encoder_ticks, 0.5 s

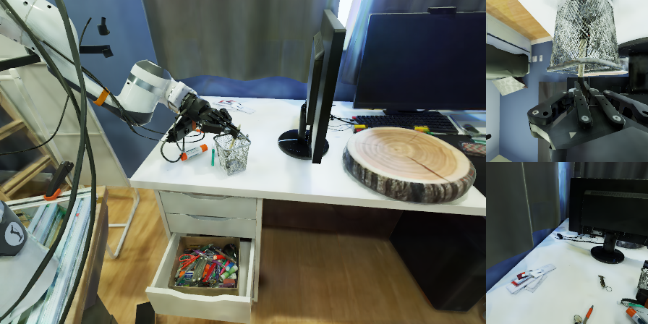R joints 113 68 -58 -116 -16 136 123, 475 320 143, 69 -63 -36, 67 74 -1, 10. Camera 311 -322 500, 23 78 -58, 96 -29 0
3330,2827,1383,724,1868,3598,3444,10

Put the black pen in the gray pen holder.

3314,2837,1395,739,1878,3600,3450,25
